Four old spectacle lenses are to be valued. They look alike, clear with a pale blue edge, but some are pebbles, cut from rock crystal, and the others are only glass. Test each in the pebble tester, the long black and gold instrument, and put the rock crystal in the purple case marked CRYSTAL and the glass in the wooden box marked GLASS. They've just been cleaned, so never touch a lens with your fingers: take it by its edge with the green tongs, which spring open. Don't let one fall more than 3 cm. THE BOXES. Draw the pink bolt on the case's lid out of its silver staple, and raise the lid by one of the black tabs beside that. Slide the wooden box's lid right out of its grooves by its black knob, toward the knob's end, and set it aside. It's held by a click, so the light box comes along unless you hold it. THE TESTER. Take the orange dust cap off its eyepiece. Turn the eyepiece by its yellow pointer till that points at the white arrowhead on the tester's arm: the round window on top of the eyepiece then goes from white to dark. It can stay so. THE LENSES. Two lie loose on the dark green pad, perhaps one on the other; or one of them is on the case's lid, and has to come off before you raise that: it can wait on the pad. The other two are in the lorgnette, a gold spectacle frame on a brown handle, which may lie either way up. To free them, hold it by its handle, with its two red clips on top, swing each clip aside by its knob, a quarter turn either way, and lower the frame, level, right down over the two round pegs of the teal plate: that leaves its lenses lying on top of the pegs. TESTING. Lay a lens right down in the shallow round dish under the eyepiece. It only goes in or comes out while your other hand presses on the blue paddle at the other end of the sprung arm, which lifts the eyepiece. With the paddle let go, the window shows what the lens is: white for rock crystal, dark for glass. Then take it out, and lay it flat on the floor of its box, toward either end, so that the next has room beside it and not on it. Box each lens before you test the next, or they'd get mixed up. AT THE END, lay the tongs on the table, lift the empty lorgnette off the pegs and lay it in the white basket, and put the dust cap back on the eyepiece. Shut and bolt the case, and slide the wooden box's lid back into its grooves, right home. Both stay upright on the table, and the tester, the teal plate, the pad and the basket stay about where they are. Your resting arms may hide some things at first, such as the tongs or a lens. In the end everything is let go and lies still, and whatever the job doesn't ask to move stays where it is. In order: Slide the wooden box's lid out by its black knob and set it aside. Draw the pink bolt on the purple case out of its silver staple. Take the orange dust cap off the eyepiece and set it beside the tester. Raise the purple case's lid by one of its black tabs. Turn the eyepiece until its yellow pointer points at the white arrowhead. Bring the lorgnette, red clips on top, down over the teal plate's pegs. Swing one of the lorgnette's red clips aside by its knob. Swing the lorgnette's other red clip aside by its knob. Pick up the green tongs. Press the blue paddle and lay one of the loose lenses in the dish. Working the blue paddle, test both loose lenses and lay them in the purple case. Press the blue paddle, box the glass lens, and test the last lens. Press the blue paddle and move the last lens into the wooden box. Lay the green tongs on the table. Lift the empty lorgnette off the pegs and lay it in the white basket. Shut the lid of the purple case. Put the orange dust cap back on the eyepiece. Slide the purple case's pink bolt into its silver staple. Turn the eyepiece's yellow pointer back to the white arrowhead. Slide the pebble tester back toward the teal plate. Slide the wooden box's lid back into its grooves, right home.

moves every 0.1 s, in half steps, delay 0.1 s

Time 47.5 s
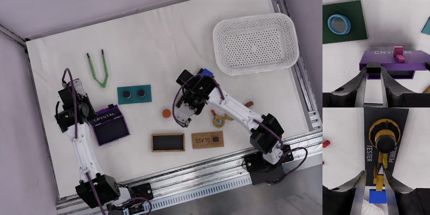C586 R538812284489598485414498551023 L430802265490597524593500537020

R572440491502512521505
R573458487500512519505
R576474484499512516500
R580484485499514516500
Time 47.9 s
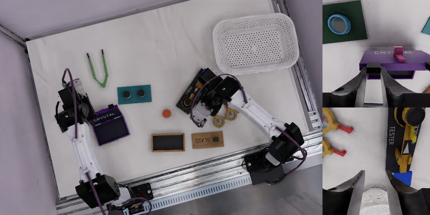C586 R552805283483598486419494558027 L430802265490597524593500537020

R577486486500514519500
R575490487500516519500
R572498489502516520500
R571506488503518518500
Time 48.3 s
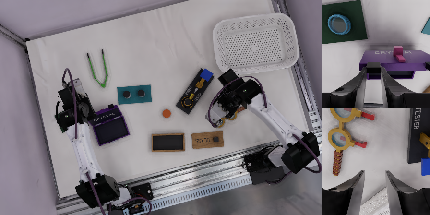C586 R566805281477596487426491567027 L430802265490597524593500537020

R569512488503518518500
R566520489503520518500
R561526492505520518500
R555530492505518516500
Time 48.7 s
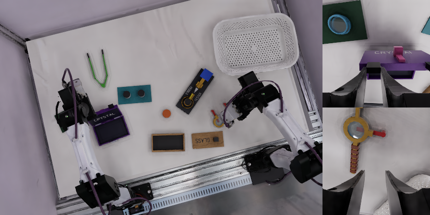C586 R580809279471595490436489576027 L430802265490597524593500537020

R532518497506510514500
R520516502506508514500
R513516504506506514500
R517520499507508512500
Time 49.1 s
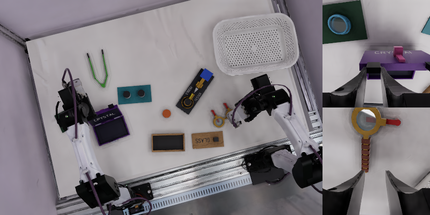C586 R588814278467594493444487582027 L430802265490597524593500537020

R516516496507506511500
R511508499507504511500
R503502503507502511500
R501502502505502510500
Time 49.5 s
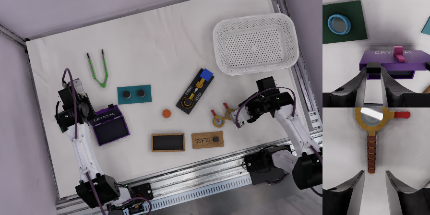C586 R592818277465594495448485584027 L430802265490597524593500537020

R502506501503502509500
R503508497503502509500
R505508497504502507500
R501506496504502507500
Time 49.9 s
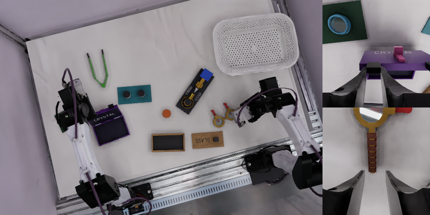C586 R593819277464593496450484585027 L430802265490597524593500537020

R499500498504500507500
R496496499504500507500
R494494500504498507500
R494494498504498507500
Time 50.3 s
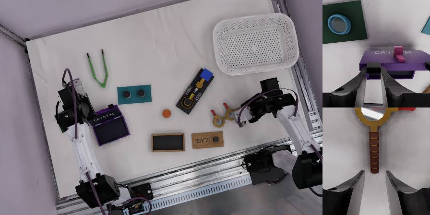C586 R594820277464593497451484586027 L430802265490597524593500537020

R494494498504498507500
R494494498504500507500
R494494498
R496496499
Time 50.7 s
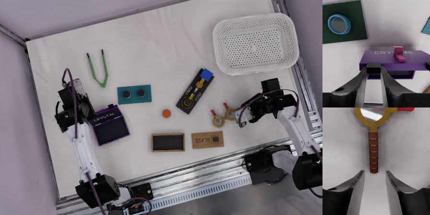C586 R593820277461592498451481585027 L430802265490597524593500537020

hold
hold
hold
hold
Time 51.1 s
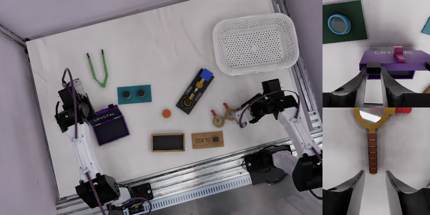C586 R593819277460592498451480585027 L430802265490597524593500537020

hold
R500514500 L500500500500500500521
R499526502 L500500500500500500521
R499538502 L498500499499500502516
R498542506 L489500496498500508500
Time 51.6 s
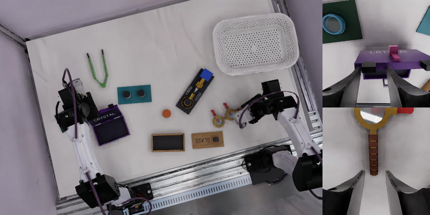C586 R593822277460592499451480585027 L432802265494597525593496537040

R500542508 L487486494501500511500
R499536510501498498500 L485472493505500512500
R497522510 L485462493509500513500
R498514508 L483452493510500514500
